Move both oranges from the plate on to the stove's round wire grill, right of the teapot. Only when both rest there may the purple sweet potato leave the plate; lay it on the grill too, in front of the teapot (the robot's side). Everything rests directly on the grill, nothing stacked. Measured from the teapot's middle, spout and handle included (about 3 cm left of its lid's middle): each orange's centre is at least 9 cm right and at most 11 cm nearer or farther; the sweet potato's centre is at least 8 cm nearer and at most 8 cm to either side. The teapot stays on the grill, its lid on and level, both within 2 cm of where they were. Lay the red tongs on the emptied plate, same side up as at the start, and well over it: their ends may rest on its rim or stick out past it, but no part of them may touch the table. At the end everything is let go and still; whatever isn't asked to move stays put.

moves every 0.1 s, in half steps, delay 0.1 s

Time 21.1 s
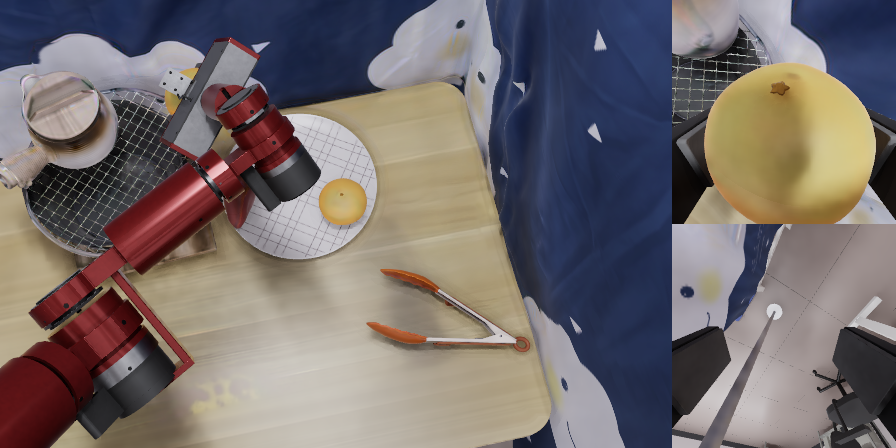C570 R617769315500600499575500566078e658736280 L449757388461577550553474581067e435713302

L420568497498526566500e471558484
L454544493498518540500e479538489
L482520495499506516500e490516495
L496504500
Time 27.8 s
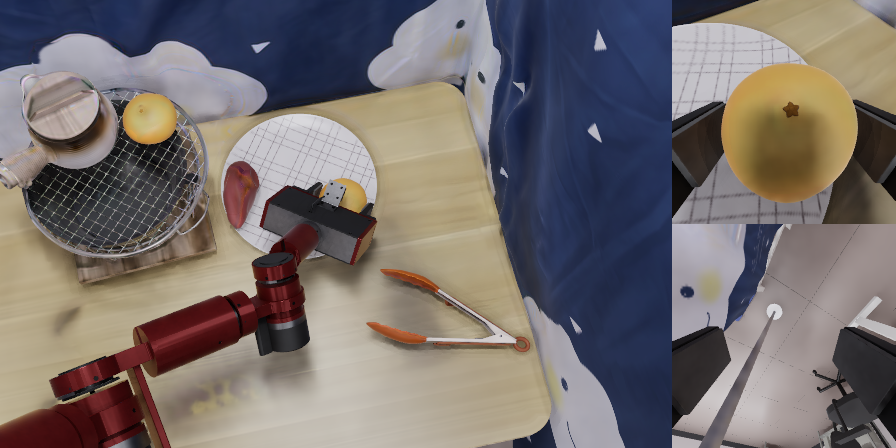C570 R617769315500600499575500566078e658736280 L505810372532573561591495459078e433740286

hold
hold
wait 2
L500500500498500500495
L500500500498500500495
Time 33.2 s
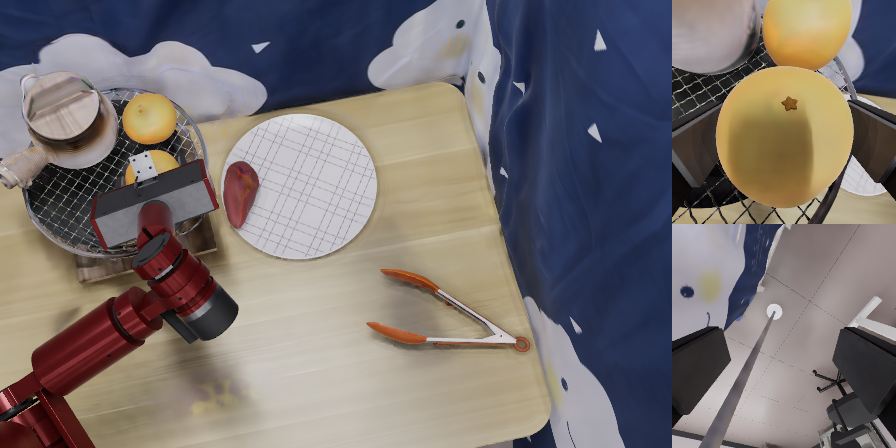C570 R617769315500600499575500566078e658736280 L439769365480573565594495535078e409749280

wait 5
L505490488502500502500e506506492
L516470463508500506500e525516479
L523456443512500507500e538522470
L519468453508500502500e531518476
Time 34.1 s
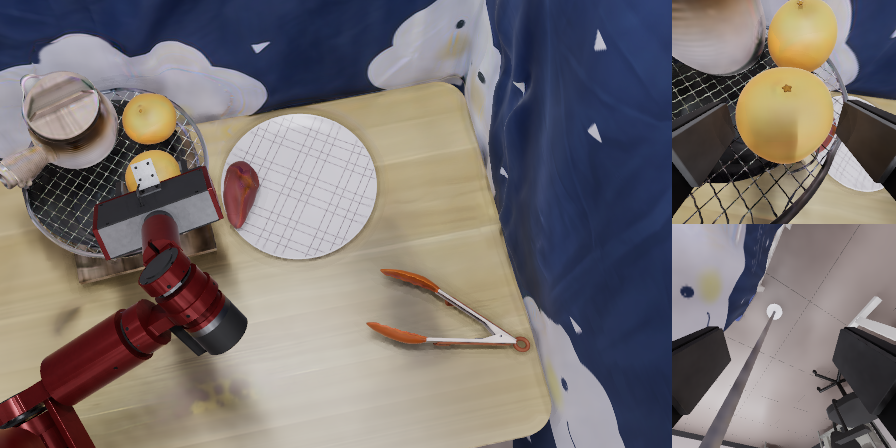C570 R617769315500600499575500566078e658736280 L441764359476569568593497536078e412751278

L509488478e517508489
L502500496
hold
hold
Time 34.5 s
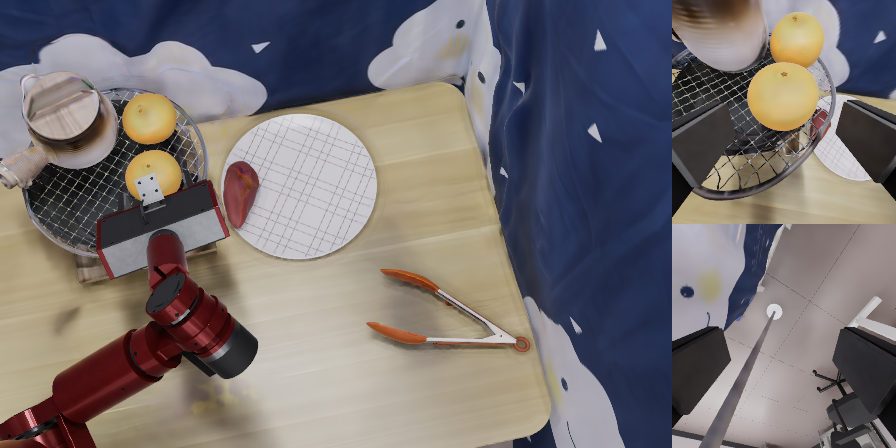C570 R617769315500600499575500566078e658736280 L442761355476568570593496535078e416753274

hold
L522502493500502498500e519506489
L573504476503510488500e558518461
L620500461505514476500e596526427
L629488453506512472500e617518411
L605478458505506474500e609504416
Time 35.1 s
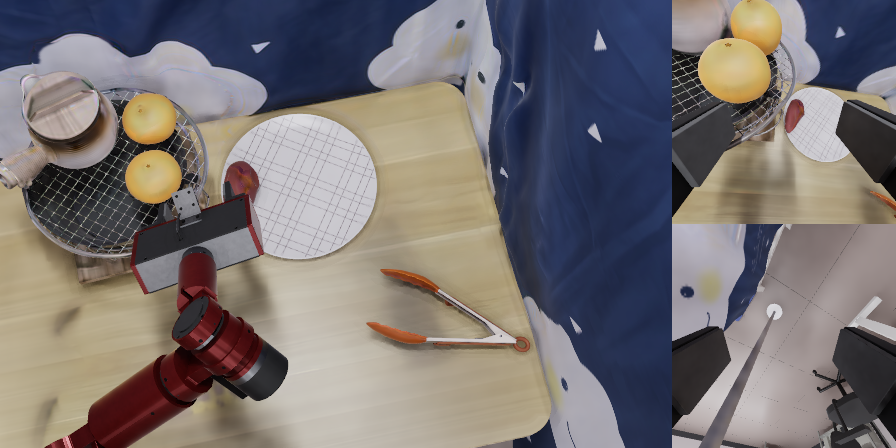C570 R617769315500600499575500566078e658736280 L460760350489567574595485528078e428756265

L562480474503502482500e571496446
L523494487498500494500e527496480
L504500496
L502500500
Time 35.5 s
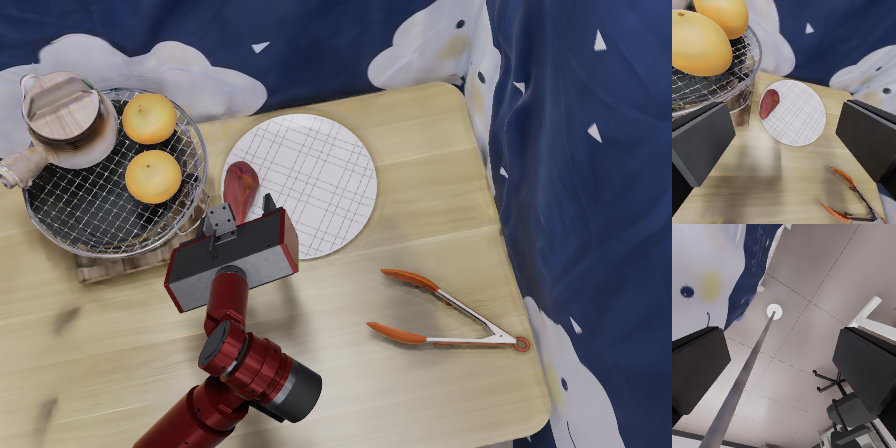C570 R617769315500600499575500566078e658736280 L471757345496566575593475527078e442756255

hold
hold
L500502504502500500500e496502500
L504510508504498504500e490504503
L507524514507496510500e486504507
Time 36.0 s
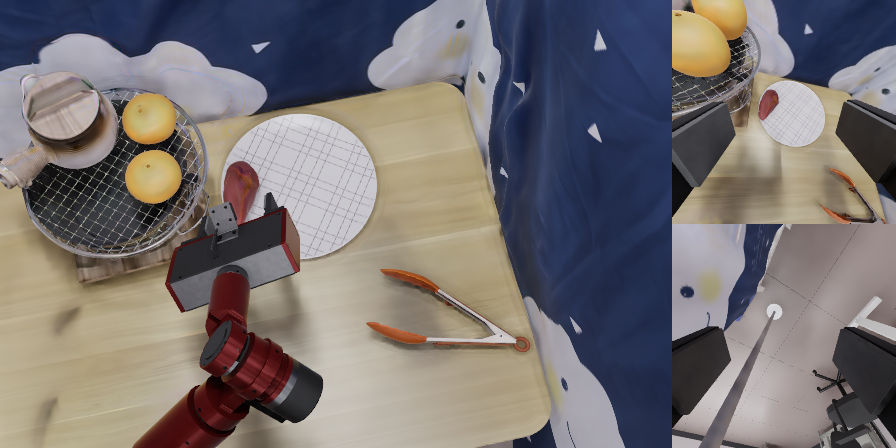C570 R617769315500600499575500566078e658736280 L471757346496566575593475526078e442756255

L511534523511496515500e479506509
L511546525513496519500e475506513
L508556527517498521500e471506514
L506568528517500523500e469506514
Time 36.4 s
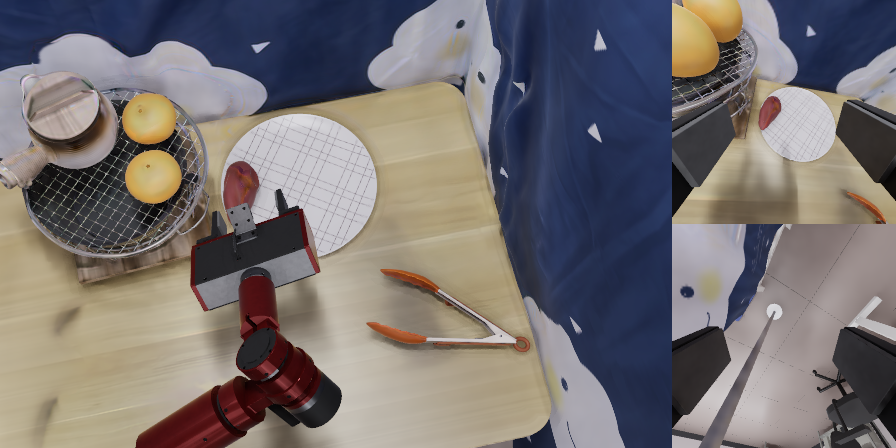C570 R617769315500600499575500566078e658736280 L473764350487559580594482528078e438757257

L500578526517502523500e469504516
L495582524517506521500e465504518
L487588521513508523500e467502518
L479588517511508521500e471500516
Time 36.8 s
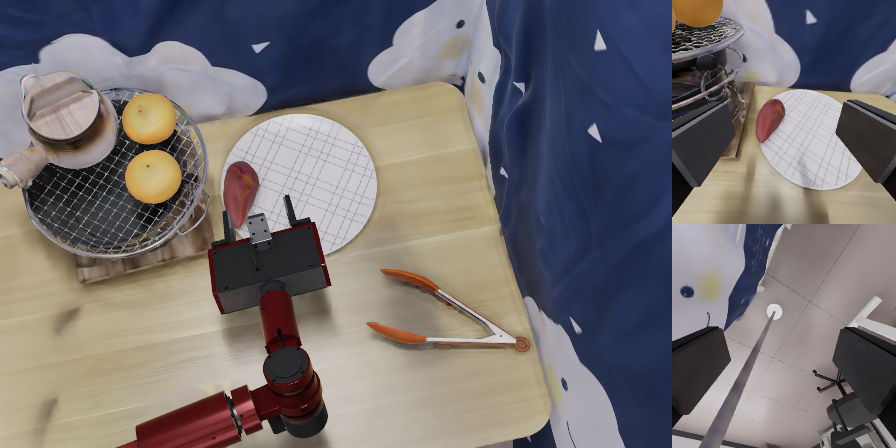C570 R617769315500600499575500566078e658736280 L474783356481543588597495524078e430758261

L473584512507508516500e473500514
L469570510503506514500e477500511
L474552506503506512500e483500509
L484530503502504506500e490500505
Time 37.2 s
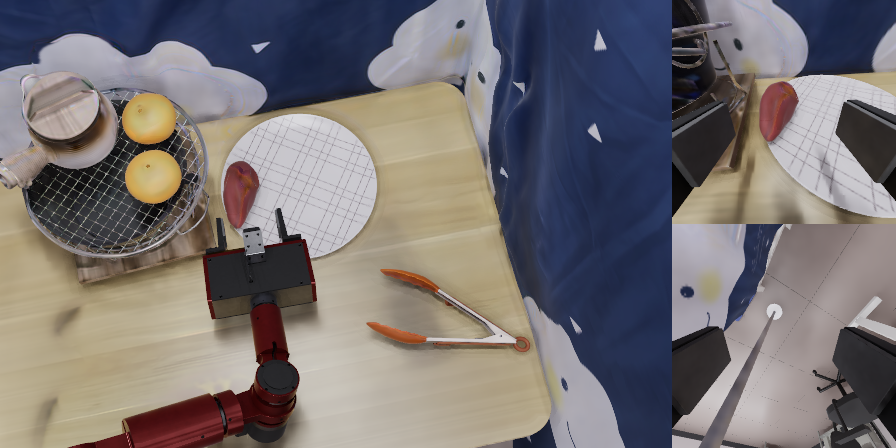C570 R617769315500600499575500566078e658736280 L470798359481537591598504519078e425758263

L492512502e496500502
hold
hold
hold
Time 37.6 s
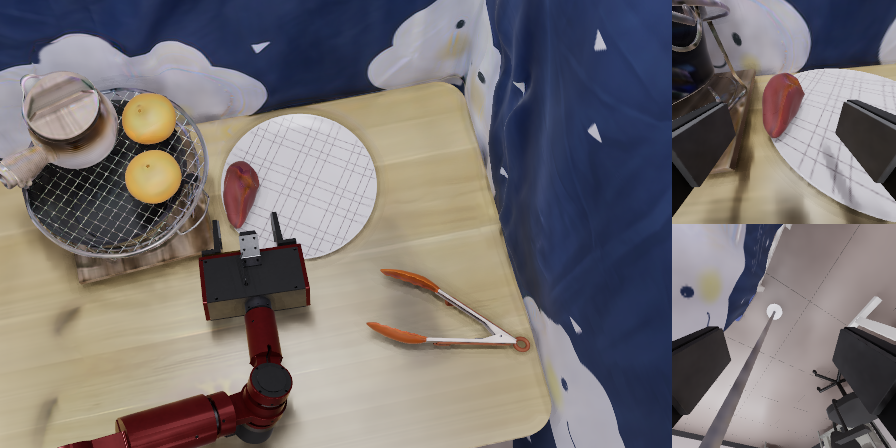C570 R617769315500600499575500566078e658736280 L467802359482536592598507517078e423758264

hold
L497504512500498498500
L497508522498496498500
L497506524498496498500
L497506524498496496500e524498493
L497506526e529498490
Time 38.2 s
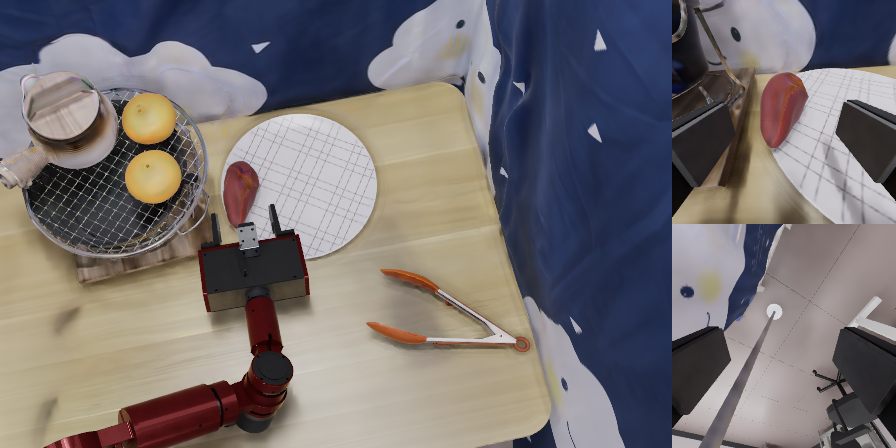C570 R617769315500600499575500566078e658736280 L467803364480537591598505519078e426757266

L497510518498496498500
L497508520498496498500
L497506520
L497504520500498498500
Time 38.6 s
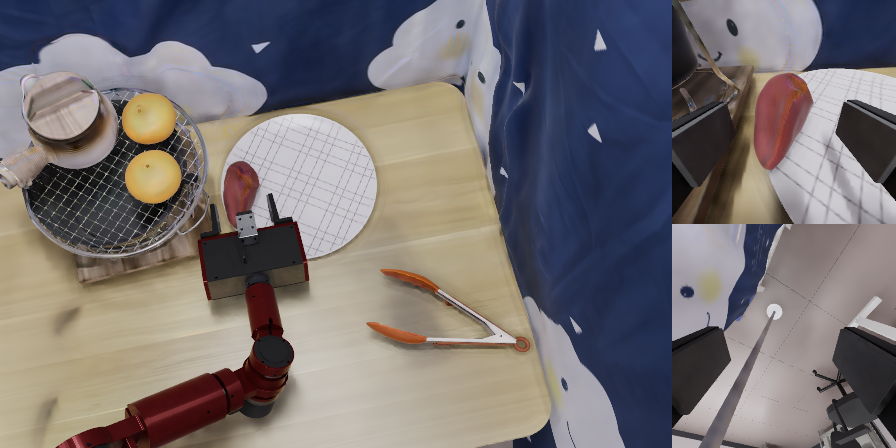C570 R617769315500600499575500566078e658736280 L466805368479539590598504521078e430755267

L497504516e516492503
L497504514e516494501
L497508510
L497504512
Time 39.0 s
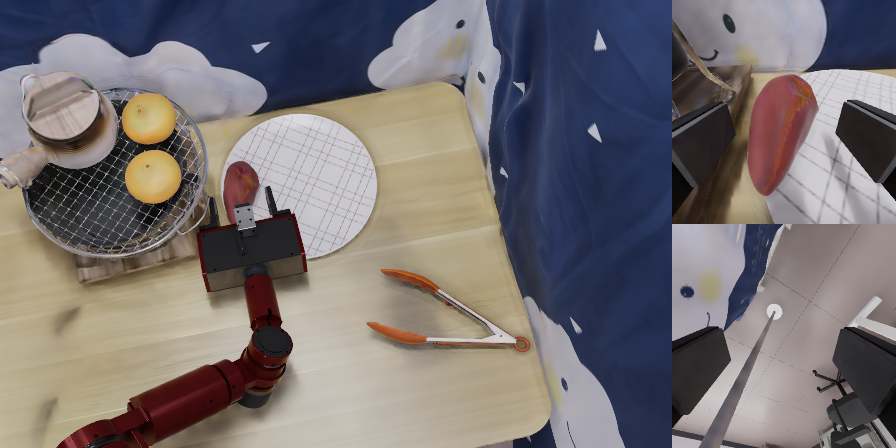C570 R617769315500600499575500566078e658736280 L465807371478539590597503522078e432754268

L497502512
L499502510
L499502510
L500502508
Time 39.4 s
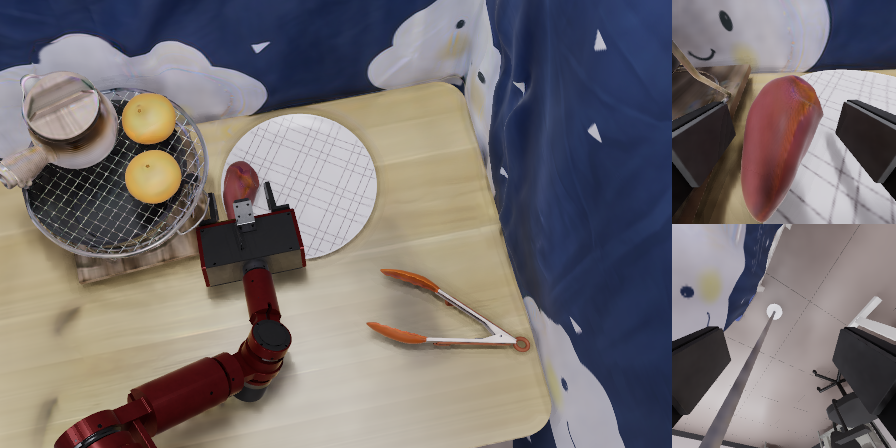C570 R617769315500600499575500566078e658736280 L464808374478539590597503522078e433752271

L500502506
L500502506
L500502506
L500502506
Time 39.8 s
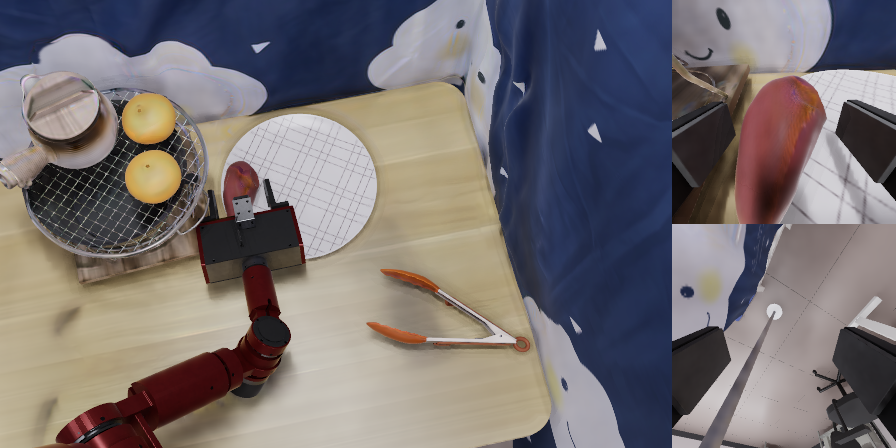C570 R617769315500600499575500566078e658736280 L464808375478539590597503522078e434751272

L500500506
L500500506
L500502504
L500500504
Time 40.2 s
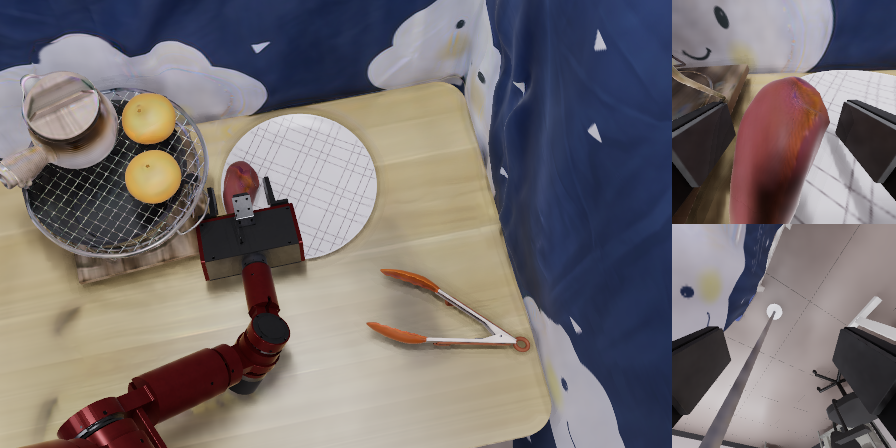C570 R617769315500600499575500566078e658736280 L464809376478539590597503522078e434749274

L500500504
L500502504
L500502504
L500500506
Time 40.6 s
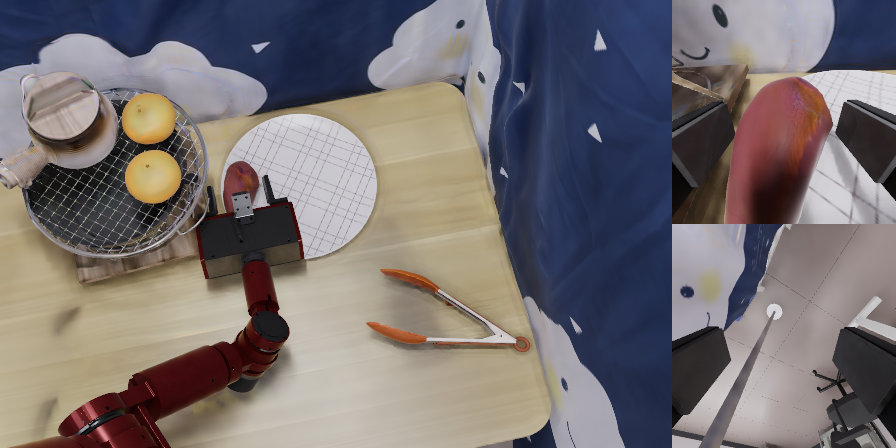C570 R617769315500600499575500566078e658736280 L463809377478539590597503522078e435748275

L500500506
L500500504
L500502504
hold
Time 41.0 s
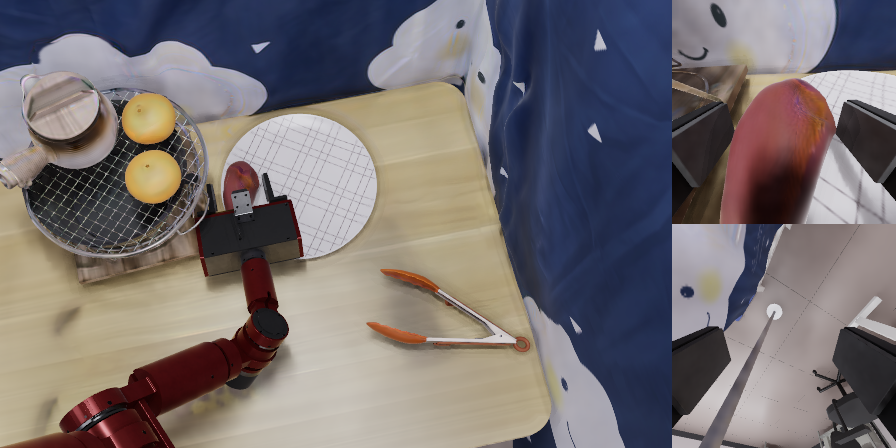C570 R617769315500600499575500566078e658736280 L463809378478539590597503522078e435747276

hold
hold
hold
L500500500500500500495
L500500500500500500495
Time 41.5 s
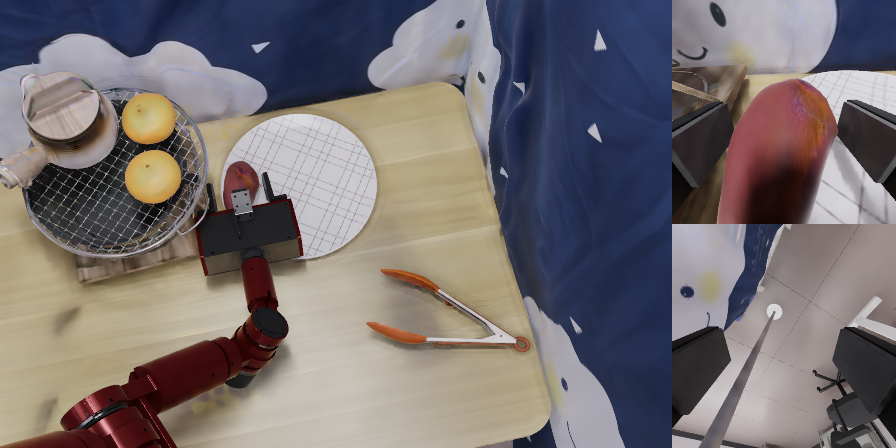C570 R617769315500600499575500566078e658736280 L463809378478539590597503522077e436747277

L500500498500500500490
L500500500500500500490
L500500500500500500490
L500498500500500500490
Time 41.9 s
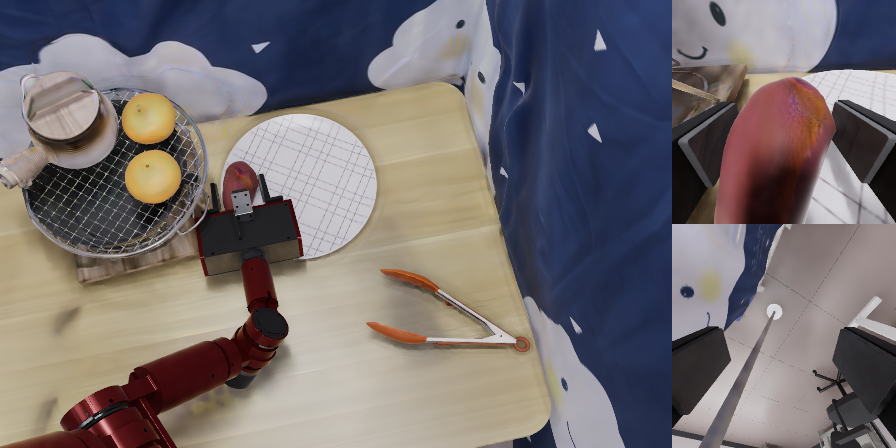C570 R617769315500600499575500566078e658736280 L463809378478539590597503522064e436747277

L500500500500500500490
L500500500500500500495
L500500500500500500495
L500500500500500500495
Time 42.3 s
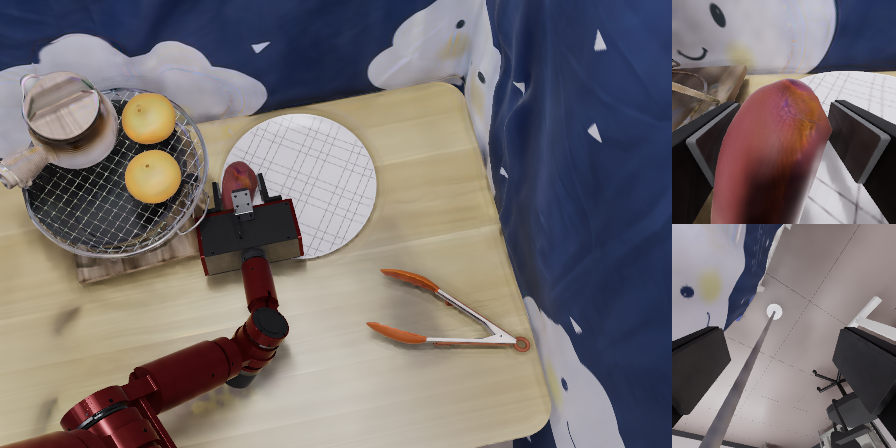C570 R617769315500600499575500566078e658736280 L463809378478539590597503522061e436747277

L500500500500500500505
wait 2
L504498498e502500498
L514492497502500496500e502504494
L528482496505502490500e501508488
L540470494507502484500e501514480
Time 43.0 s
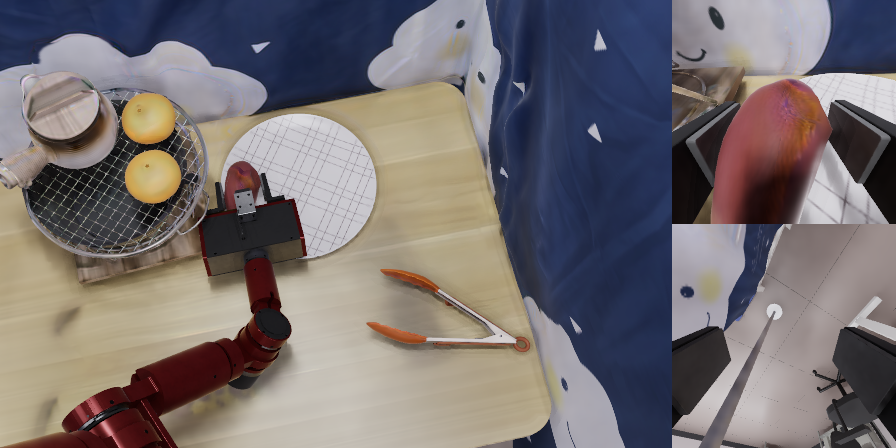C570 R617769315500600499575500566078e658736280 L465808378479538590598502522061e436747276

L545460491509502482500e503516474
L547450489509502480500e504518470
L545438489513500477500e504520466
L537426486515498475500e506520462
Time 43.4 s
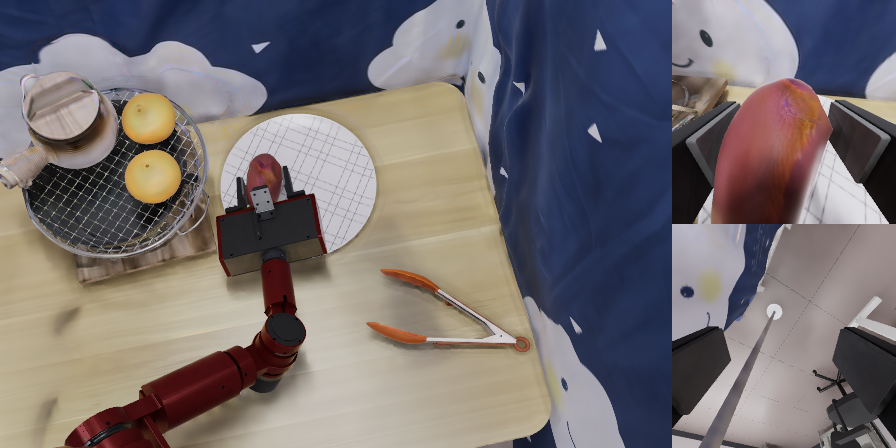C570 R617769315500600499575500566078e658736280 L475797376486533593597485520061e436751270

L525414485516496473500e505522456
L507406482518492473500e507522452
L487402481520488473500e507520450
L467400480520486473500e505518448
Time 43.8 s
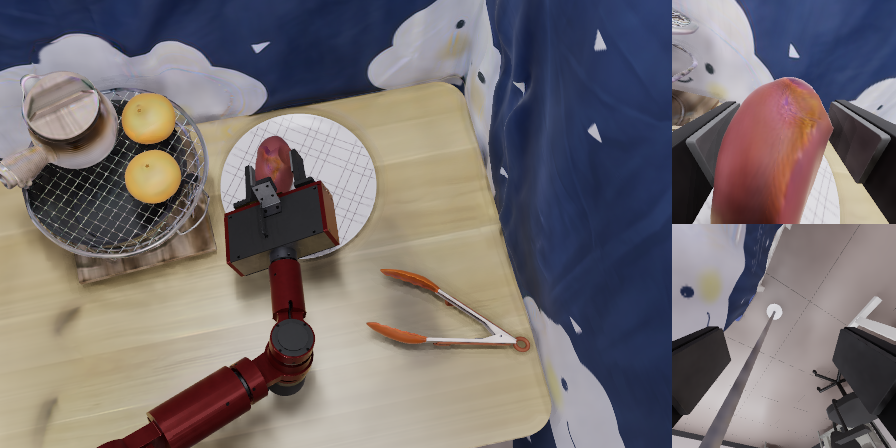C570 R617769315500600499575500566078e658736280 L479777373487522597591463520061e438755261

L445400475520484473500e505518446
L426400470519480475500e505516442
L408406465519476477500e507512444
L394416460517474479500e507510446
